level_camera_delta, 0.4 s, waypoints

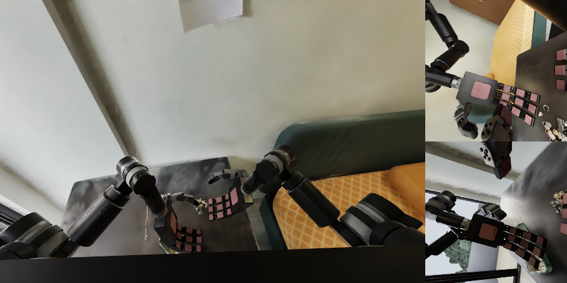R -10 717 390, -56 34 76, -41 68 -61, 117, tips -37 84 168, 71 208 224, 68 235 199, 63 256 169. L -51 742 299, 36 57 74, -49 -56 67, 117, tips -34 -91 164, 59 -219 212, 51 -241 183, 49 -259 151. Base. Camera 924, 0 73 69, 100 -1 0

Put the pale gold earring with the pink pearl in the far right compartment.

R524508549500500502500t499500500m501499499r500500500 L515508547500500499501t500500500i501500500m500500500r500500500
